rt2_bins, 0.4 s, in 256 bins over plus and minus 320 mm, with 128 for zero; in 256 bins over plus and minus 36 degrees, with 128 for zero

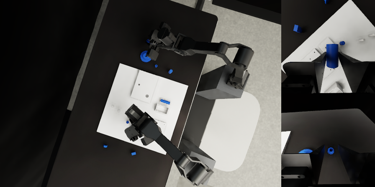R 500 -277 44, 74 -5 -67, -5 -100 1, 36. L 389 160 63, 19 24 -95, 78 -62 0, 29. Camera 414 40 1196, 2 -4 -100, -93 -38 0

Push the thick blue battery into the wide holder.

0 128 128 128 128 128 128 151 104 92 129 130 126 9 189
